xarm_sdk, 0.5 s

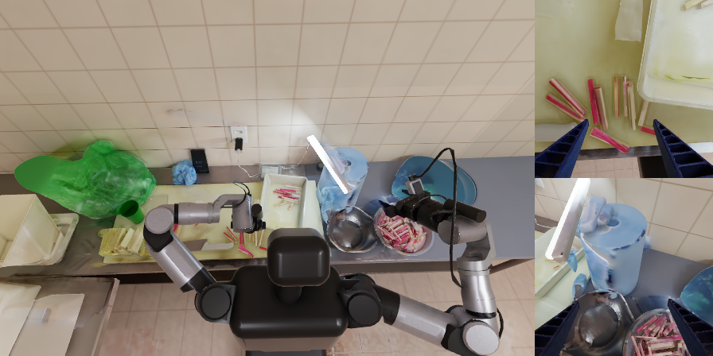R 341 -413 328, 76 31 -58, 38 -92 0, 103. L 320 129 112, 23 -3 -97, -6 -100 1, 76. Camera -128 36 1230, 53 1 -85, -3 -100 -3
right.set_servo_cartesian([340.6, -412.6, 327.6, 179.7, -54.8, 22.8])
right.set_gripper_position(850)
left.set_servo_cartesian([320.0, 128.5, 112.5, 179.1, -13.4, -3.0])
left.set_gripper_position(628)

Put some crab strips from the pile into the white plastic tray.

left.set_servo_cartesian([319.5, 118.0, 89.0, 179.8, -9.6, -2.0])
left.set_gripper_position(618)
